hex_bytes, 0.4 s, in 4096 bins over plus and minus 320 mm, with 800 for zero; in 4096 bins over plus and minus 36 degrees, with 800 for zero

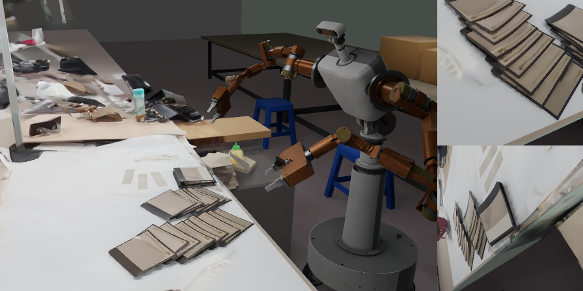R -40 658 2264, -54 55 -64, 16 81 57, 84. L 164 608 1333, -80 59 10, 3 -13 99, 84. Base. Head 0 39. Camera 862, 0 34 94, 100 0 0

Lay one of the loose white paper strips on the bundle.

80080080080080080000B80080080080080080002187D80F7FD800800
